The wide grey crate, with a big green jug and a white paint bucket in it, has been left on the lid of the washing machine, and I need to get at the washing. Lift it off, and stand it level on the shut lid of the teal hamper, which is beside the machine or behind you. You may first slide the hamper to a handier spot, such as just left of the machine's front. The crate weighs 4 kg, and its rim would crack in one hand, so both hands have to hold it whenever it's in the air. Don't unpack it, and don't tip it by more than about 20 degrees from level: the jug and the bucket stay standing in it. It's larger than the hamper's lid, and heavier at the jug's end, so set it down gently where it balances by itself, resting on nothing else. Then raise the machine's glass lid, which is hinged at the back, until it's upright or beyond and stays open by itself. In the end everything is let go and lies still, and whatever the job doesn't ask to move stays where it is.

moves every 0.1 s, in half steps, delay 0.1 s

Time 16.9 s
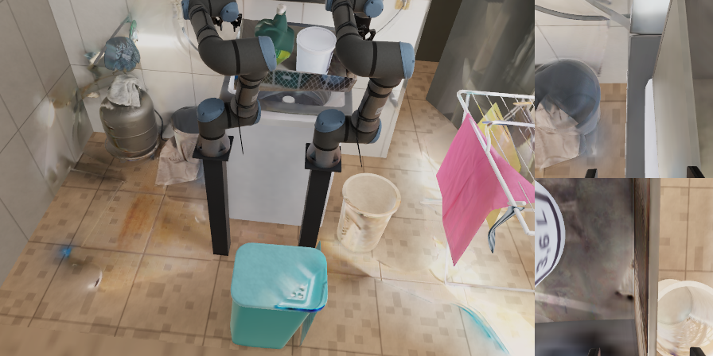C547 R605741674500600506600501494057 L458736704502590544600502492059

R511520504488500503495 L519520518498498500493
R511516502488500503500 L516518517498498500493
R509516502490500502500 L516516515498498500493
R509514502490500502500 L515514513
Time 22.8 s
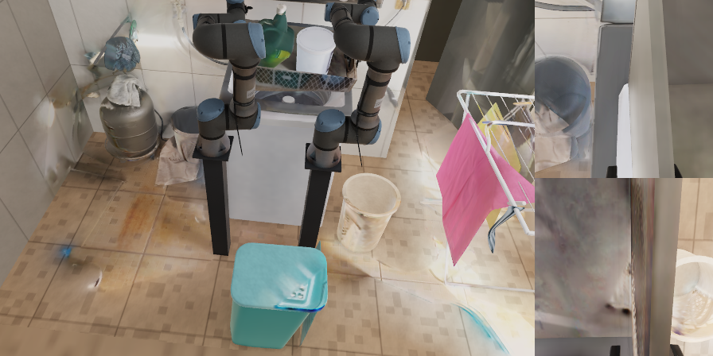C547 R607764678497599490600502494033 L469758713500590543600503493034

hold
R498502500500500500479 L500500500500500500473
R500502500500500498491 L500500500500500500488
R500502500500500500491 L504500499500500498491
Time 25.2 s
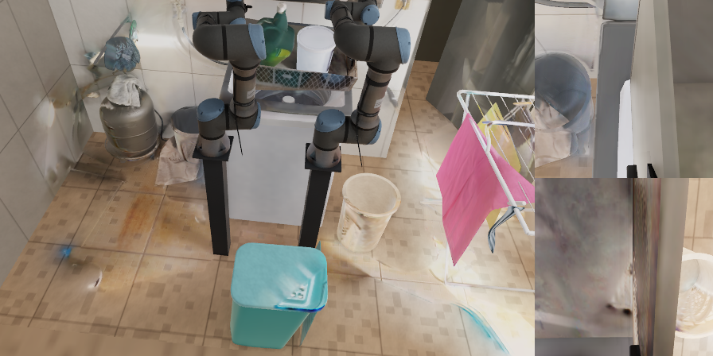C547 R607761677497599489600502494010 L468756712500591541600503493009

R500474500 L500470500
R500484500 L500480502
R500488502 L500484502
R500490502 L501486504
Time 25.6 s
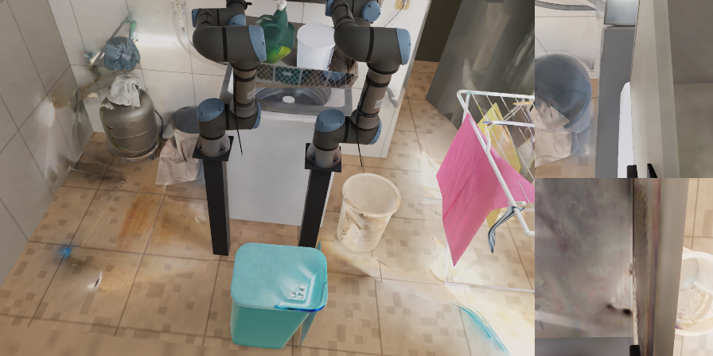C547 R607758677497599489600502495010 L468753711501591541600502493009

R500492502 L501488504
R500494502 L501492504
L500496502
hold
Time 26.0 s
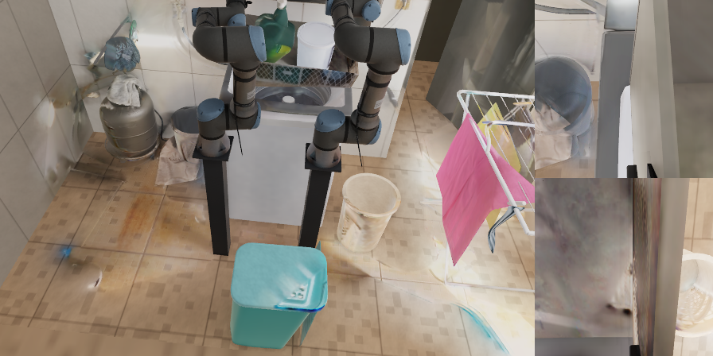C547 R607757677497599490600502495010 L468751711501591542600502493009

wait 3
R501492496 L499492496
R503482493 L500482492
R506470488 L501470479500498500491
R511460485500498498491 L503460470498496500491
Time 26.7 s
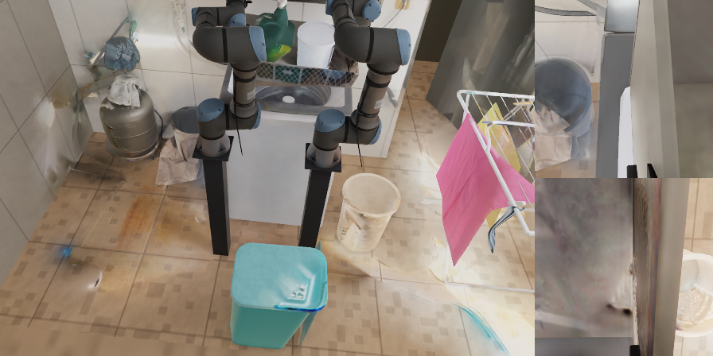C547 R607756676497599490600503495010 L469750711501590543600503493009

R514454482500496498491 L507454457498494500491
R520452479498494499491 L510452446498492500491
R520456481498492499491 L510458444498492500491
R520462481498492500491 L510464446498492500491
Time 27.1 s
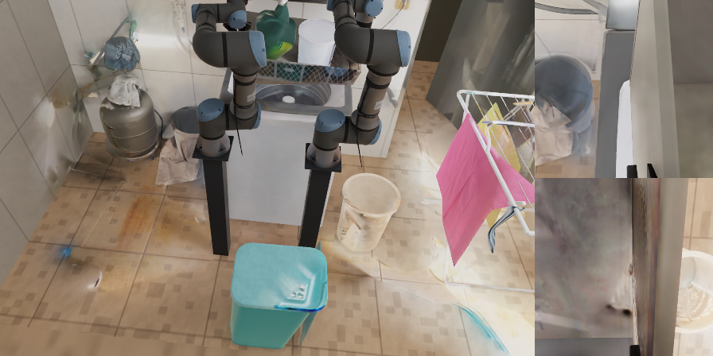C547 R608751675497599489600502496010 L469745707500591542600502495009

R517470486498494500491 L508472455498494500491
R516474488498494500491 L507476457498494500491
R514476489498494499491 L507480457498494500491
R514478491498494499491 L504480456498494500491
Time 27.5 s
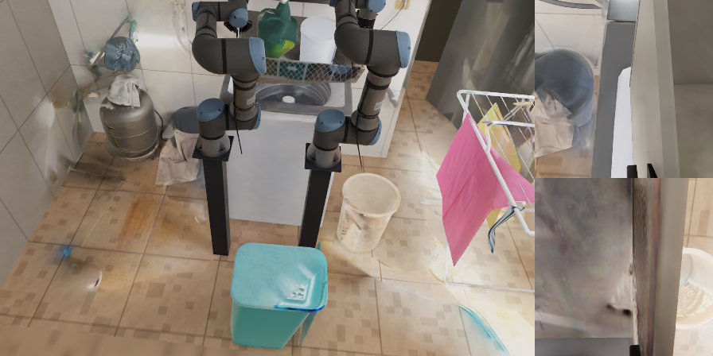C547 R610747673497599489600503499010 L470741701499591542600502498009

R514478491498492499491 L506482455496492501491
R514478491498492499491 L506482454496492501491
R514478491498492499491 L506482454496492501491
R514478491498492500491 L506482454496492501491
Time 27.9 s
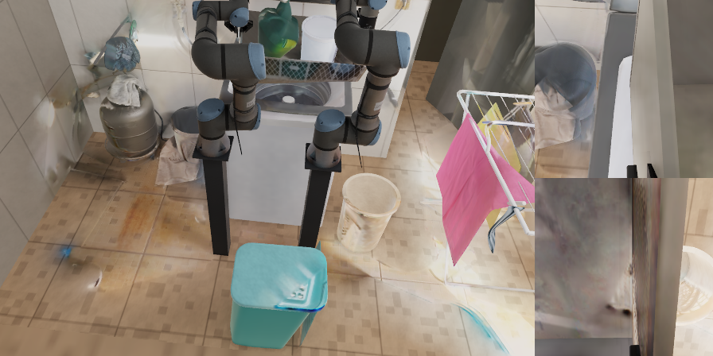C547 R612744672498599488600502502010 L471739696497591541600503501009

R512482491498494500491 L505484460498494500491
R511484493498494500491 L505486460498494500491
R511486495498494499491 L505486460498492500491
R511486495498492499491 L504486456496492501491
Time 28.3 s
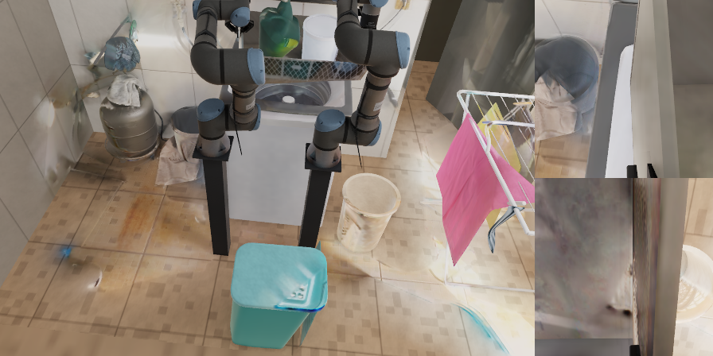C547 R613742671498599487600503505010 L472737691496592540600503503009

R511484495498492499491 L504486454496492499491
R511484495496492499491 L503486452496492499491
R511484495496492499491 L505486452496490499491
R512484497496492499491 L505486452496490501491
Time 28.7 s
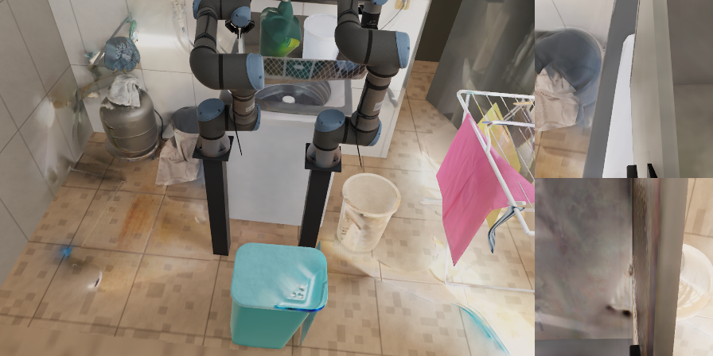C547 R614740670499599486600502508010 L472735686495592539600503507009

R510486498498492499491 L503488460498492500491
R508488498498492499491 L503490458498492500491
R508488500498492499491 L503490458498492500491
R506488501498490499491 L502490454496492501491
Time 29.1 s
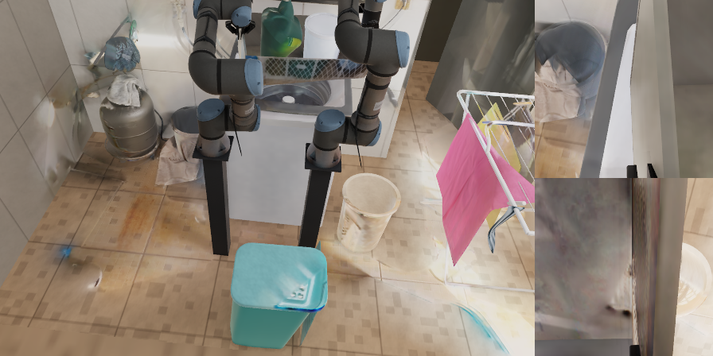C547 R615738670500599485599502511010 L473733681494592538599503510009

R506488501496490499491 L503490452496490499491
R507488503496490499491 L503490450496490499491
R507488503496490499491 L503490450496490499491
R507486503496490499491 L503488450496490501491
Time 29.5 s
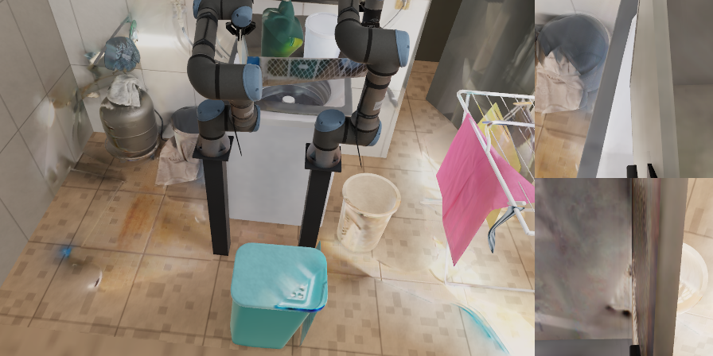C547 R616736670501599484599502515010 L473732675493593536599502514009

R506490501498492500491 L503490458498492500491
R505490503498490499491 L501492459498490500491
R503490503498490499491 L500492457498490500491
R501490506498490499491 L502492454498490500491
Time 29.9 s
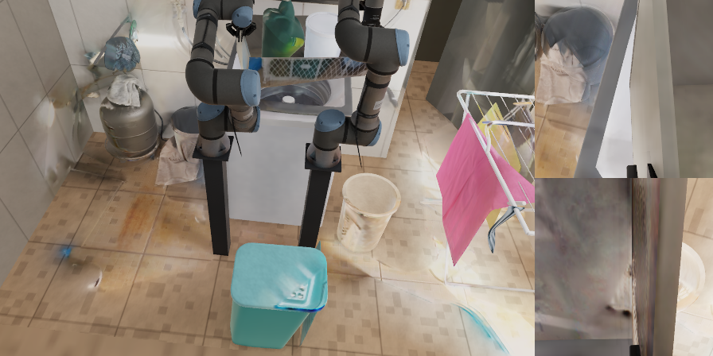C547 R616735670501599483598502519010 L474731670491593535598502518009

R502490508498488499491 L501492452496488501491
R500490508498488499491 L501492451496488501491
R500490508498488499491 L501492451496488499491
R500490508496488499491 L500492449496488499491
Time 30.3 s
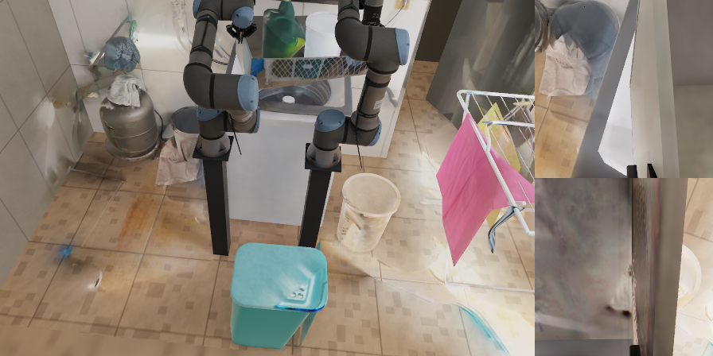C547 R617733671502598482597502523010 L474730664490593534597503522009

R499492506498490499491 L500494457498490499491
R498492509498490499491 L500494457498490500491
R498494509498490499491 L500494457498490500491
R496494511498488499491 L500494455498488500491
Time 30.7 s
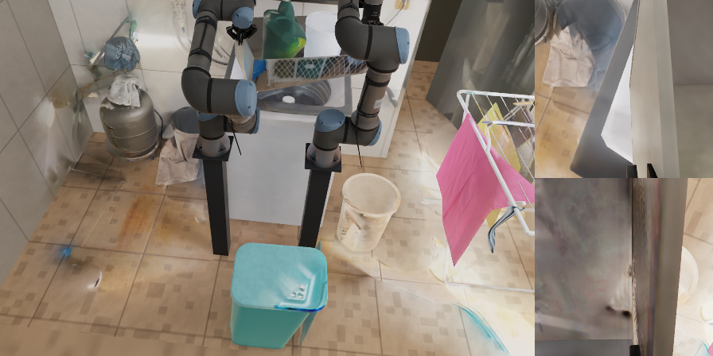C547 R616732672503598481596502528010 L474729659489594533596502526009

R495492513498488499491 L499494453496488501491
R493492514498488499491 L501494451496488501491
R493492514496488499491 L501494451496488499491
R493492514496486499491 L500494449498488499491
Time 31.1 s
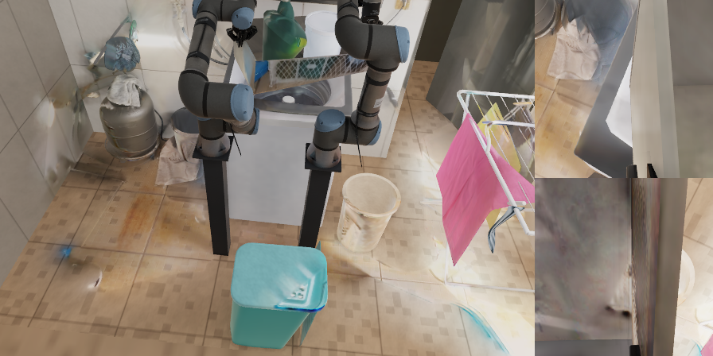C547 R616731673505598481595502532010 L474728654487594531595502531009

R494494512498488499491 L500496457498488499491
R493494512498488499491 L500496457498488500491
R491496514498488499491 L500496457498488500491
R489496515498488499491 L500496455498488500491
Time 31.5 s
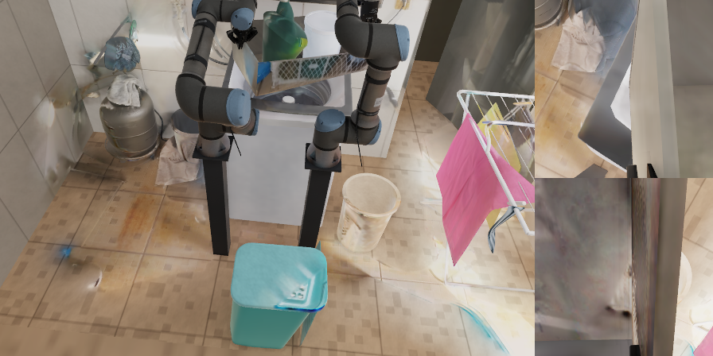C547 R615730675506598480593502537010 L475727648487594530593502536009

R488496517498486499491 L499496451498486500491
R486494518498486499491 L501496451498486500491
R486494518498486499491 L500496449498486500491
R486494518498486499491 L500496449498486500491
